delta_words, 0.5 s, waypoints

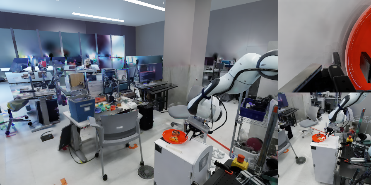R 343 583 932, -31 93 17, -78 -36 51, 30. Camera 626, 0 27 96, 100 0 0

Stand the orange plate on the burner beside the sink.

R left 5 down 21 away 10 tipaway 1 tipright 1 close 7
